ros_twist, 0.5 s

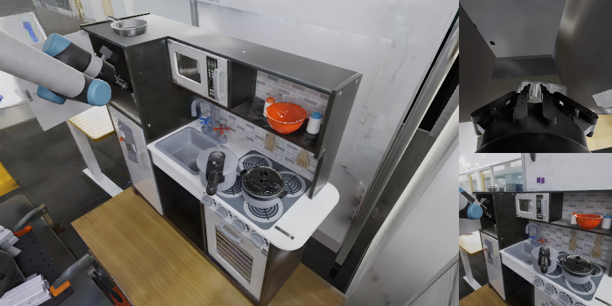R 645 248 168, 69 -14 -71, -19 -98 0, 22. Camera 142 -620 628, 60 48 -64, 63 -78 0

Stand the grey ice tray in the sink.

twist: {linear: {x: 0.014, y: -0.001, z: -0.047}, angular: {x: 0.00, y: 0.00, z: 0.00}}
gripper: {position: 0.022}
